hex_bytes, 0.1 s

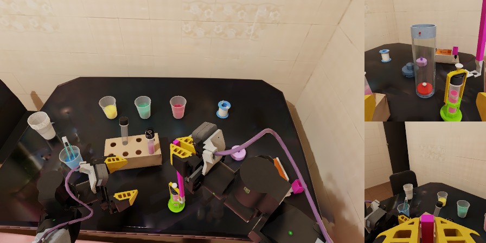R -10 399 267, -73 0 69, 69 3 73, 10. L -151 596 295, 91 2 41, 41 0 -91, 93. Camera 788, 0 77 64, 100 0 0

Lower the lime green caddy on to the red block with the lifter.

7FB801802800800800FFF800800800800800800004
